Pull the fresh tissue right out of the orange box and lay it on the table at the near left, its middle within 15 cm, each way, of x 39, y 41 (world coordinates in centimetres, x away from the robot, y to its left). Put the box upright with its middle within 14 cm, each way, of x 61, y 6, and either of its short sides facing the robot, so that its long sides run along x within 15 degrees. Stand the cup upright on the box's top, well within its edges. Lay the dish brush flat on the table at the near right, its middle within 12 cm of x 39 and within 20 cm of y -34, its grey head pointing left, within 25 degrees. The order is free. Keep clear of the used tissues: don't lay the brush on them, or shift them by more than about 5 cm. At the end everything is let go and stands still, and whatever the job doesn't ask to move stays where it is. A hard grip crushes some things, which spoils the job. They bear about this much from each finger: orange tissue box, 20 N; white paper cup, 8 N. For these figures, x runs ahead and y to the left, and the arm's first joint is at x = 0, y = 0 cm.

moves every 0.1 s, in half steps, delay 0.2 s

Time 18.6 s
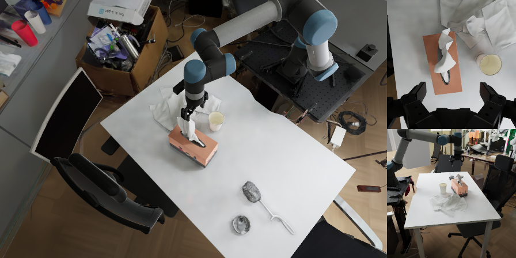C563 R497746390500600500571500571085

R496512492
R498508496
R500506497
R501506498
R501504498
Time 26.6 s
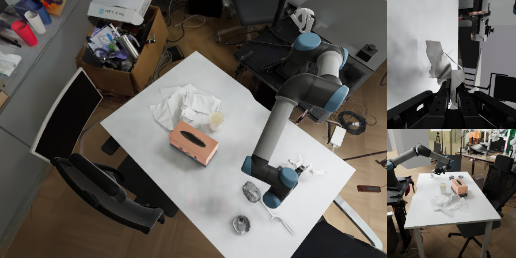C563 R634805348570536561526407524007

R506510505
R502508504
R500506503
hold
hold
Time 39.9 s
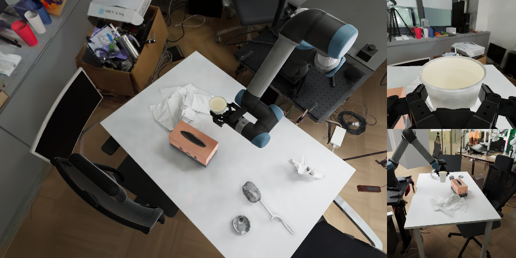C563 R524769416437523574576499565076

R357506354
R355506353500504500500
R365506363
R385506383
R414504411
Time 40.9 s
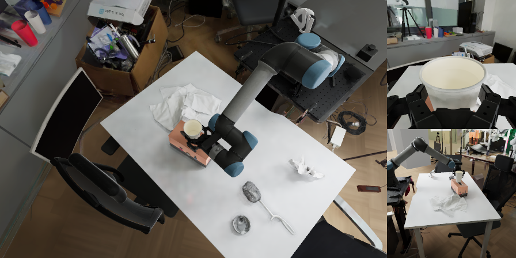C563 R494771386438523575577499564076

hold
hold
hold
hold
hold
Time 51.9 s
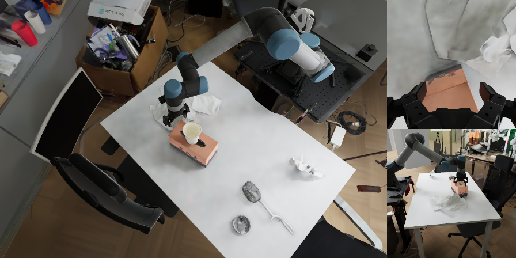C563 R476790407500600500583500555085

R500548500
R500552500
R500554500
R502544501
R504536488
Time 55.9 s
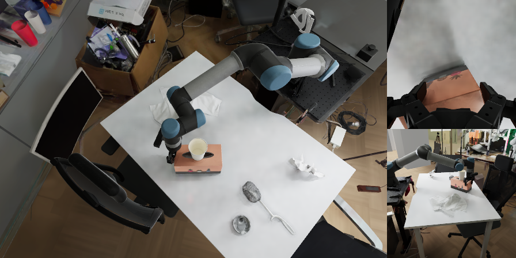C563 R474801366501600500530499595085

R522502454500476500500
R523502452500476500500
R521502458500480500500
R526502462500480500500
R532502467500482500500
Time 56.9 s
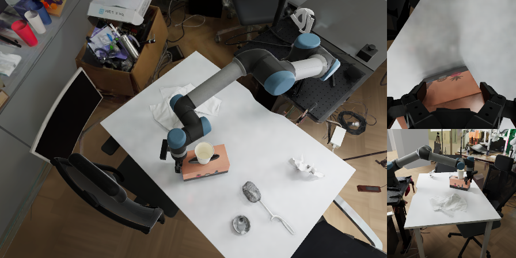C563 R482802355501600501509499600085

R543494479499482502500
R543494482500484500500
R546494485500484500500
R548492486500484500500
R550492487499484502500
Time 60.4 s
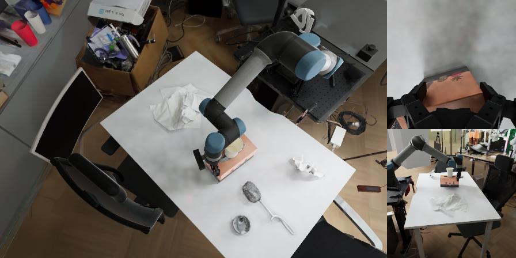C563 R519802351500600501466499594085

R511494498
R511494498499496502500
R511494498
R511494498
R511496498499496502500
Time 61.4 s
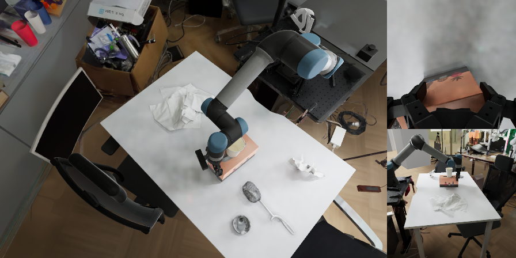C563 R521802351500600501464499593085

R501496498
hold
hold
hold
hold
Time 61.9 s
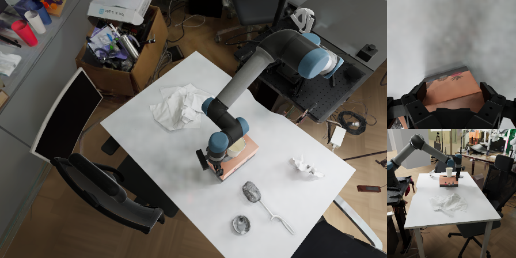C563 R521801351500600500463500593085

hold
R488454499
R474368501
R468322503
R469342505
R476384505
R484432505
R489464504
R493482502
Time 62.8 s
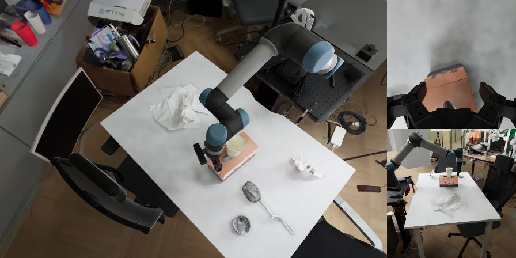C563 R518781351500600501463500593085

R493490502
R494494501
R496496502
hold
hold
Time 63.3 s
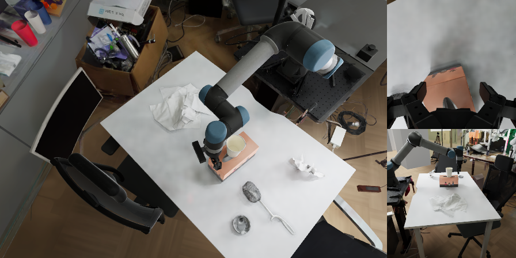C563 R517779351500600500463500593085

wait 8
R504502498
R509504492501504498500
R519506482500512500500
R530508470500520500500
R542514457500528500500
R553518445500536500500
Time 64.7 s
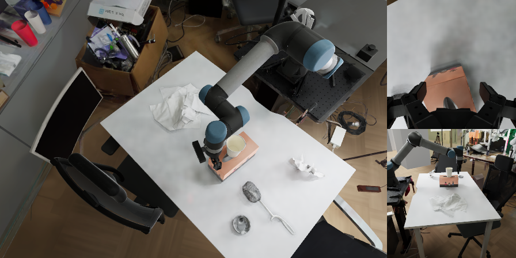C563 R518778350500600500466500594085

R564522433500542500500
R576524424500550500500
R586526417500556500500
R597528410500560500500
R606530407500564500500
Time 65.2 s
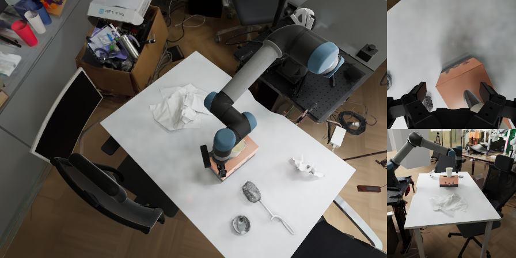C563 R528781341500600500486500599085

R613532405500568500500
R618534405500570500500
R622534406500572500500
R625534409500572500500
R627534413500570500500
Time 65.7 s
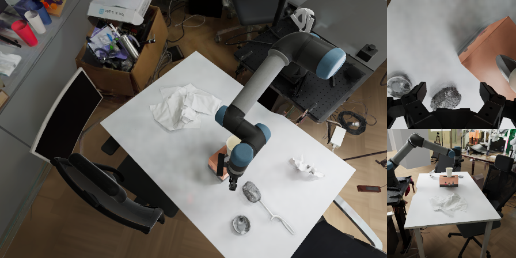C563 R544785328500600500521500598085

R626534417500568500500
R624534423500566500500
R620532429500562500500
R614530437500558500500
R605528443500554500500
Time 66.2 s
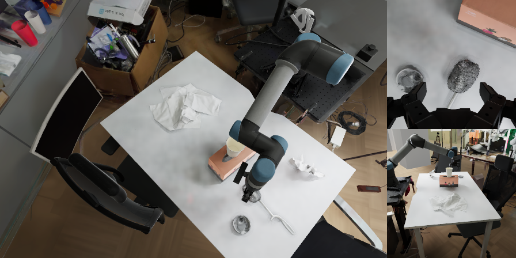C563 R563789315500600500554500584085

R594524450500548500500
R581522458500540500500
R565518466500532500500
R548516476500524500500
R529512484500514500500
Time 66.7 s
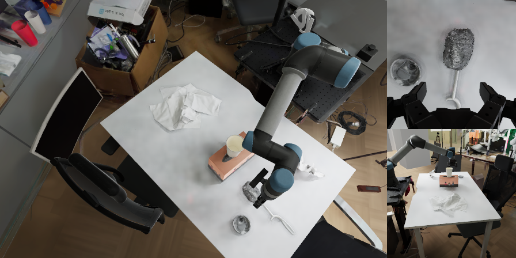C563 R577792308500600500574500567085

R517508490500508500500
R509506494
R506506495
R504506495
R502506497
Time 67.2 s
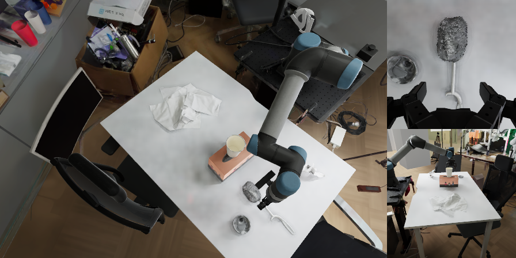C563 R581793307500600500578500563085

R500504497
hold
hold
hold
hold
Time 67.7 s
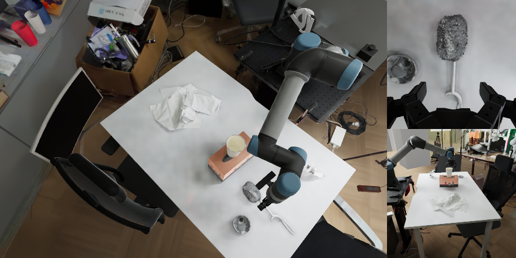C563 R581794306500600500578500562085

hold
R502550497500502500500
R508646493500504500500
R509696494
R510674497
R510626500
R508574503
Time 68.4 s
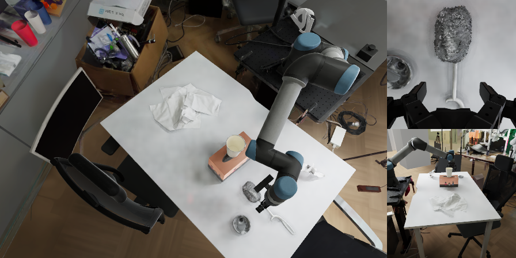C563 R581809305500600500579500562085

R505540504
R505522504
R505512504
R503508502
R503502502
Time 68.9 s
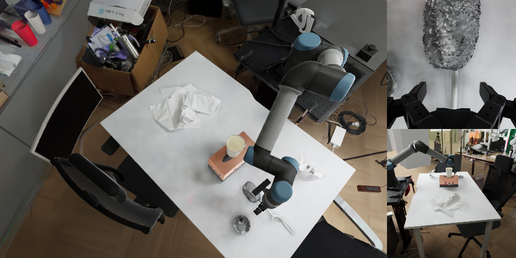C563 R582818305500600500579500561085

hold
hold
hold
R498496499
R498496499
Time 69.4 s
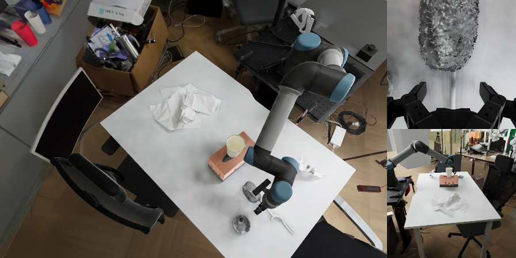C563 R582819305500600501579500561085

R498496499
R498496499
R498496499
R498496499
R498494499498502499460
R498494499498502499460
R498494499498502499460
R498496499
R497498500500500500460
R499500502500500500460
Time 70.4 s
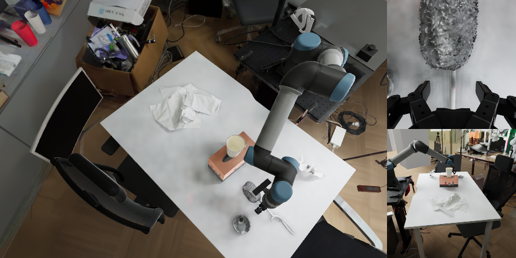C563 R582818305500600500579500561058

R499502502500500500460
R499502502500500500460
R499502502500500500464
R500502500500500500478
R500502500500500500490
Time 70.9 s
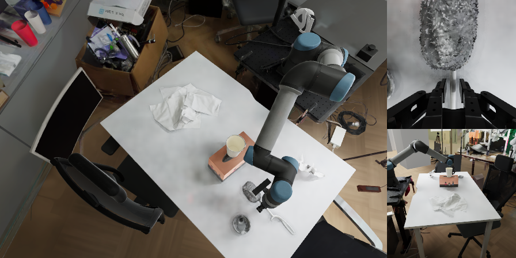C563 R582818305500600500580500561010

R500502500500500500490
R500480503500500500490
R502424517
R507346538
R516264566
R515292561
R526252586
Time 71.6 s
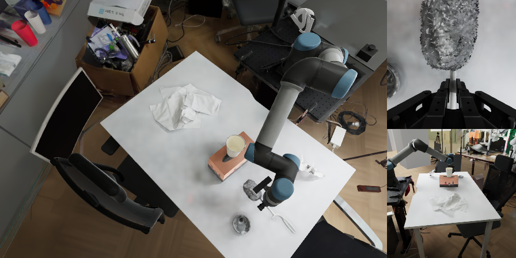C563 R582807308500600500580500560010

R537232612
R534286595
R542280611
R545302613
R540336600
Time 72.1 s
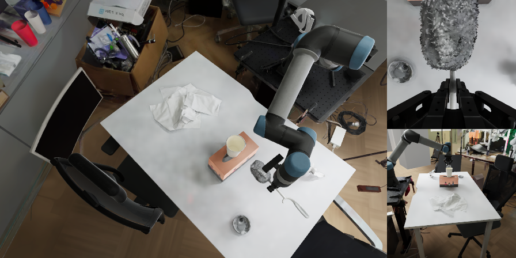C563 R586770321500600500580500560010

R531384575
R520430547
R511462526
R505482514
R502492507
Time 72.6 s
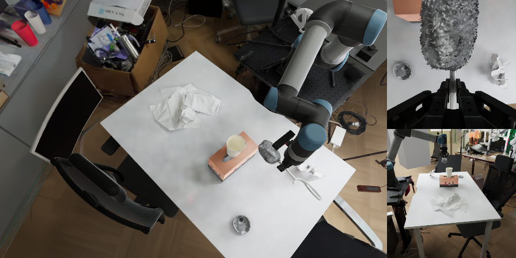C563 R591751333500600499580500560010

R502496504
hold
hold
hold
hold
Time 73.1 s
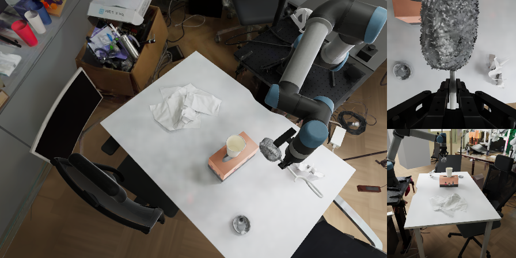C563 R591750334500600500580500560010

R493502502500502500490
R476502515500510500490
R451502533500524500490
R418504556500540500490
R385504584500558500490
R357506616500576500490
R334508646500592500490
R317510676500606500490
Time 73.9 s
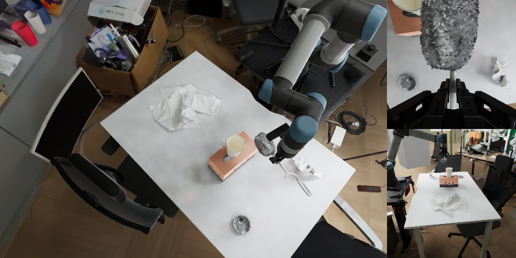C563 R581750342501600500589500545010

R357508643500584500490
R354510666500594500490
R352512689500604500490
R344516728500622500490
R378514688499600502490
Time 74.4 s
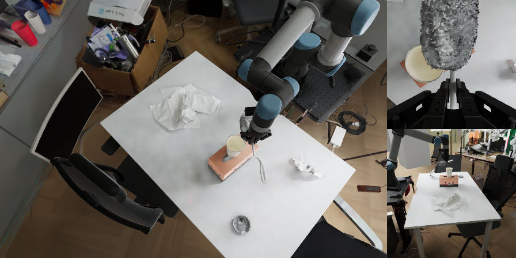C563 R557752365501600500600499497010

R383516712499610502490
R392520733500618503490
R418516688500594500490
R421520713500608500490
R433524734500618500490
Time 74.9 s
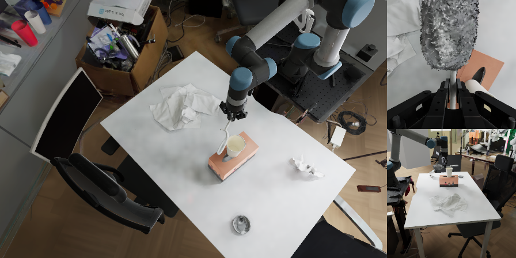C563 R538754398500600500581500442010

R442528763500634500490
R460522712500608500490
R474526720500614500490
R490528722500616500490
R503532734502626501490
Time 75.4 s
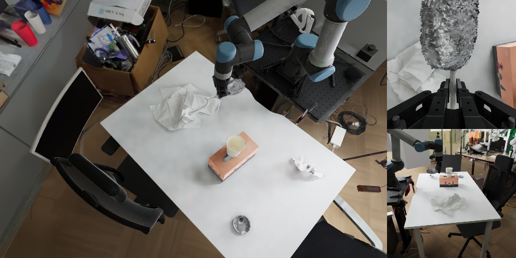C563 R529757432501600500535500406010

R518534738502632501490
R531536730502630501490
R541536710500624500490
R548534687500612500490
R549530659500600500490
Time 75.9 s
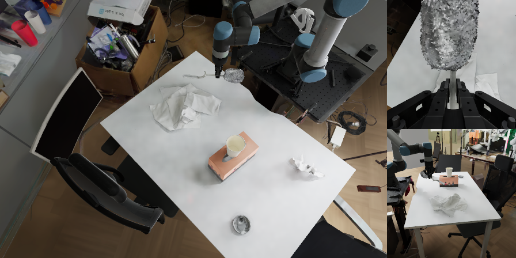C563 R530762467500600500470500405010

R548526630500584500490
R540522600500568500490
R530516570502548501490
R519510544502532501490
R509506524502518501490
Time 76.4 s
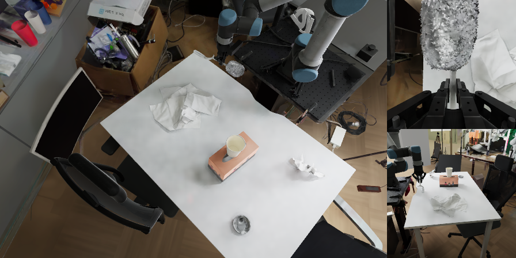C563 R537766488501600500431500428010

R505504514500510500490
R500502507
R499502504
hold
hold
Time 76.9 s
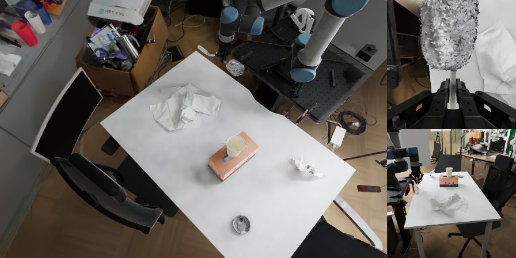C563 R539767491500600500425500434010

R496512502
R488544503
R479590505
R474642505
R476686505
R486716502
R501726498
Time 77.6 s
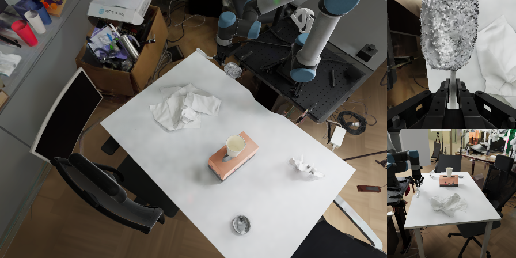C563 R536779492500600500425500434010

R518716493
R529688491
R529642491
R523594492
R516554495
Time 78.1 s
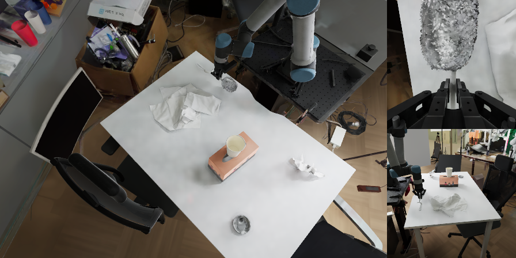C563 R537810491500600500425500434010

R510528497
R505514496
R504508498
R501504498
hold
